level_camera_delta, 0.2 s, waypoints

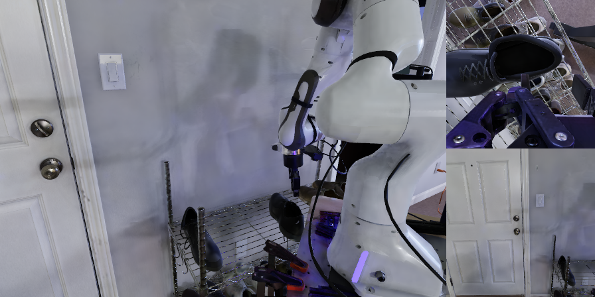R 289 514 921, 12 99 -5, -12 -4 -99, 50. Camera 471, 0 34 94, 100 0 0

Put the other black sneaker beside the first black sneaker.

R499491482497488495501
